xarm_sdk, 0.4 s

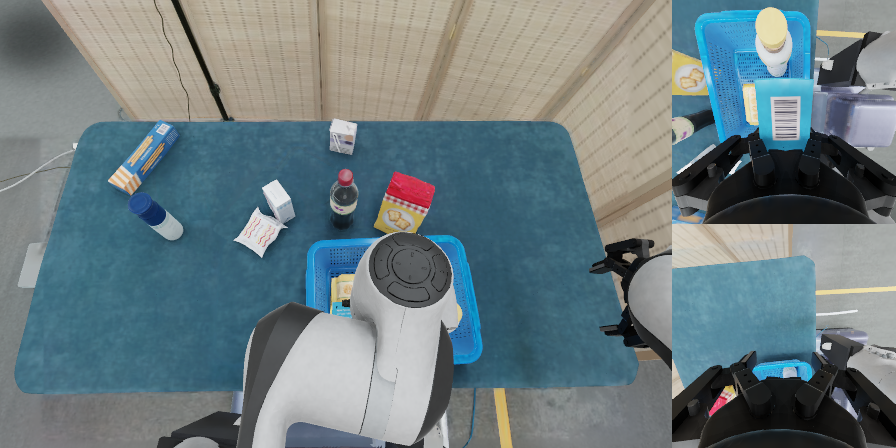R 385 -406 299, 0 0 -100, -100 -3 0, 84. L 315 -55 237, -3 -2 -100, -99 -12 3, 52. Camera 245 10 848, 36 2 -93, 11 -99 2
right.set_servo_cartesian([384.5, -406.3, 299.2, 179.9, -0.1, -88.4])
right.set_gripper_position(845)
left.set_servo_cartesian([315.1, -55.2, 237.1, 178.1, -0.9, -83.3])
left.set_gripper_position(516)

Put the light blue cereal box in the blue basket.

right.set_servo_cartesian([384.6, -406.3, 299.2, 179.9, -0.1, -88.5])
right.set_gripper_position(849)
left.set_servo_cartesian([311.2, -64.8, 175.6, 180.2, 0.1, -81.5])
left.set_gripper_position(120)
